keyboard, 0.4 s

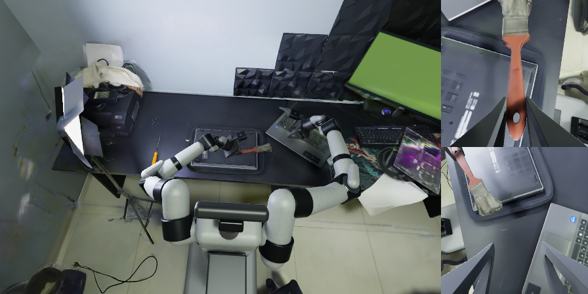R 363 973 681, -57 81 15, 33 6 94, 56. L 112 1058 618, 68 73 7, 20 -10 -97, 22. Camera 1191, 1 85 52, 100 -1 0

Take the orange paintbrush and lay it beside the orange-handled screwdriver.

R> d42 r13 w13 i2 e12 j1 L> x22
